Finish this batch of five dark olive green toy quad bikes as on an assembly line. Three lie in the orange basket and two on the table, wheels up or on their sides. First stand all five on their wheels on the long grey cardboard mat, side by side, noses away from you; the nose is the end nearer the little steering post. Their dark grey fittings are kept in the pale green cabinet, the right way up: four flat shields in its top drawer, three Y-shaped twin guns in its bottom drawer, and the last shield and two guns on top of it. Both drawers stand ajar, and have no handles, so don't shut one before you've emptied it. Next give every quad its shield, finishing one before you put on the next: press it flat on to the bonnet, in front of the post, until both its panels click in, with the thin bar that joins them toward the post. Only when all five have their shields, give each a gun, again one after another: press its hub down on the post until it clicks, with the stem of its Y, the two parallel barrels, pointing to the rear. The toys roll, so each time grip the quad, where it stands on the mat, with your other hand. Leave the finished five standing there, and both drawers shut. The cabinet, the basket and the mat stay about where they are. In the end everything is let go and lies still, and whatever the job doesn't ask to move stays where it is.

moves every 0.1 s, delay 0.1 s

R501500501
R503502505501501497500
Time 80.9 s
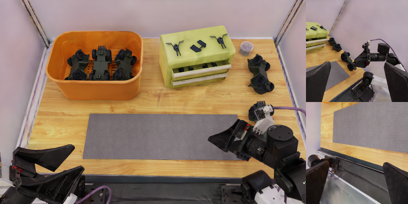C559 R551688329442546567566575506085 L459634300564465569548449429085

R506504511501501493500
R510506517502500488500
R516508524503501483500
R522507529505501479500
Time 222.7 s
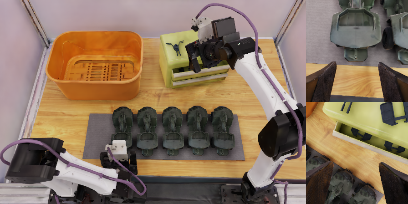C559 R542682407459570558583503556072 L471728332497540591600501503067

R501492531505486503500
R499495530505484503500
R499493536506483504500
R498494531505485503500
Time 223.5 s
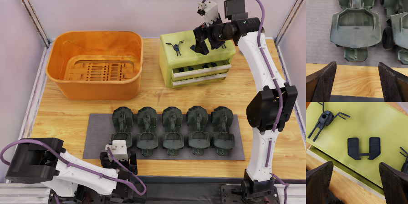C559 R547683427447566554572501570072 L471728332497540591600501503067

R496498512502491503500
R495497510502492503500
R494496508502492503500
R494496506502492503500
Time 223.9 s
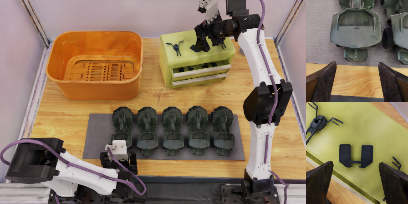C559 R548684431444565552569501572072 L471728332497540591600501503067

R494496506502493503500
R495497506502493503500
R495497503501494503500
R494497501501495503500
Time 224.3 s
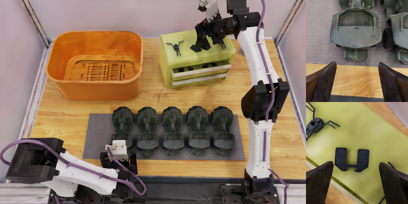C559 R548685434442564551566500575072 L471728332497540591600501503067

R494496499501496503500
R493495498501496503500
R493495499501496503500
R493494499501496503500
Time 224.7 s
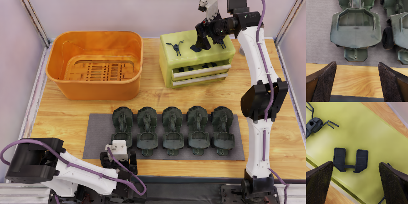C559 R548685434442564550566501575072 L471728332497540591600501503067

R494495499501497502500
R496496500
R498499499
hold
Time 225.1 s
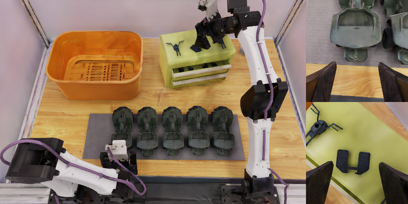C559 R547684434439562549563502577072 L471728332497540591600501503067

hold
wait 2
R498507500500505500505 L499503504500503500500
R496513499500510500505 L498507508500507500500
R497511499500510500500 L498510512500508500500
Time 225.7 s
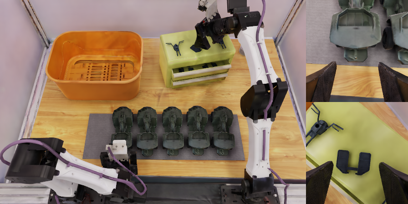C559 R547690433440565547564505576076 L471729333497541591600502502067

R498490503505508500500 L499510514501509500500
R497485505506506500500 L506509514502507499500
R499486504505505500500 L507509514502506500500
R499487502504504500500 L508506509502505499500
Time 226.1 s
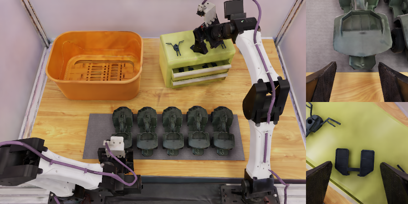C559 R547690433442564550568504574076 L469732337501542591600503497067

R499486500504504500500 L508502505502504498500
R498486499504503500500 L508500501501503497500
R498487499504502500500 L505500500501502498500
R498492501503502500500 L502501500
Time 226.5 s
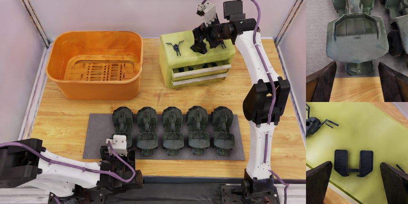C559 R546689433443563553570503572076 L470733338503541591600504495067

R498501503
R498512503499502500500
R498515502
R498515502
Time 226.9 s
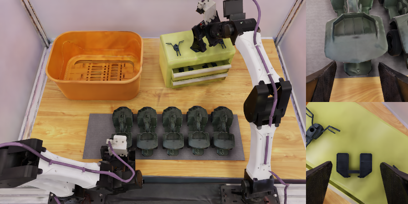C559 R545688434444562555571501570076 L471733338504541591600503494067

R497510503
R497510504
R497511503
R498511502
